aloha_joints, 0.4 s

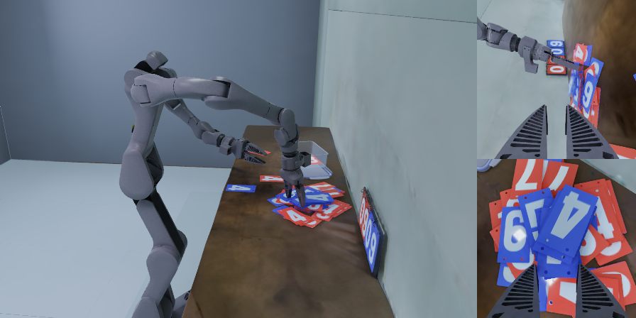R joints 30 -23 -130 -64 103 -47 18, 615 -119 47, 14 24 -96, 66 -74 -9, 75. L joints 107 62 12 -130 48 9 13, 463 103 153, 83 -54 -13, -13 3 -99, 35. Camera 535 -1768 830, -9 93 -34, 99 10 0
[1.871, 1.090, 0.215, -2.270, 0.830, 0.161, 0.222, 0.29, 0.526, -0.401, -2.271, -1.117, 1.802, -0.816, 0.306, 0.63]

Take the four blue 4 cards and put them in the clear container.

[1.821, 1.055, 0.298, -2.215, 0.910, 0.124, 0.293, 0.30, 0.526, -0.401, -2.271, -1.117, 1.802, -0.816, 0.306, 0.60]
